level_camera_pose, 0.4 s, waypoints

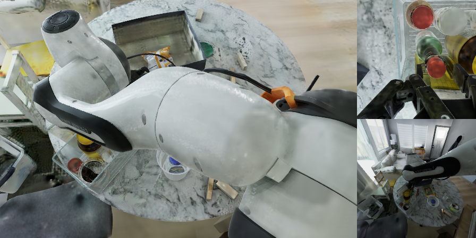R -202 670 359, 1 100 0, -59 0 -81, 45. Camera 848, 2 89 45, 100 -3 0
R450667340501600500441500419045

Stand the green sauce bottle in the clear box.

R455644335501600499441500419046
